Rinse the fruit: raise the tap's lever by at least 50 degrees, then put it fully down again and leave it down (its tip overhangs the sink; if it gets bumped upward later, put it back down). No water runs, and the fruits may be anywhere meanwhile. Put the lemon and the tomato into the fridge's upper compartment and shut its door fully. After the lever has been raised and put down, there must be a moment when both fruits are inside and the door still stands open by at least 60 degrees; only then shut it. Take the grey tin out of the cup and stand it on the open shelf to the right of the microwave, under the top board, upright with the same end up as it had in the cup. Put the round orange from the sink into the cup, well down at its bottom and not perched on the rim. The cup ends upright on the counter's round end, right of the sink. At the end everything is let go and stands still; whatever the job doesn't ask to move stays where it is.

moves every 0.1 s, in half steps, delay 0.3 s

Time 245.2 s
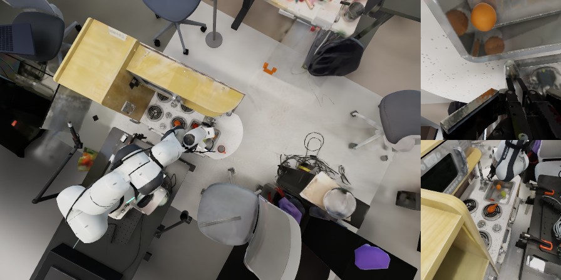C586 R503807296538586533427506568010e426672231

R507514504506498495500
R507516506506498495500
R507516506506498495500
R500500500500500500500
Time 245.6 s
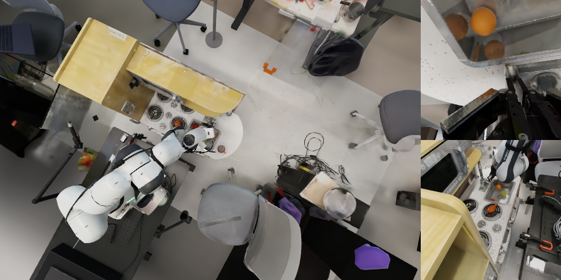C586 R503809295538586533427506568010e426673231

hold
R498498499
hold
R498476491499516502500
R497452482499532504500
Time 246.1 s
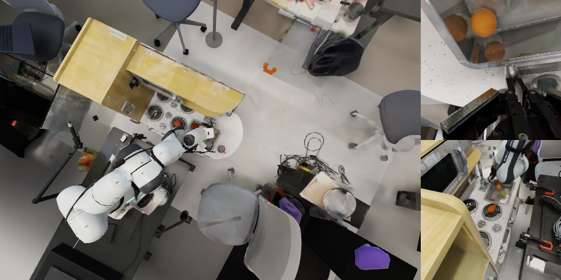C586 R503809295538586533427507568010e426674232

R496434470499544504505
R489422459499552504505
R483428445502554501513
R479438429504556499509
